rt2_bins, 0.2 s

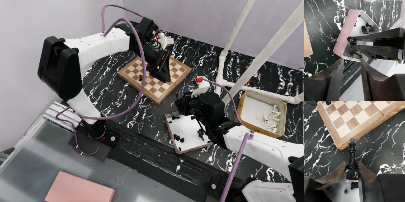R 245 22 103, 57 72 -39, 67 -69 -29, 18. L 282 104 174, 16 -75 -64, -20 -66 72, 28. Camera -120 -10 712, 45 20 -87, 42 -91 1

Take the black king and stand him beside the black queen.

0 132 130 129 136 125 130 222 130 123 124 128 128 129 178
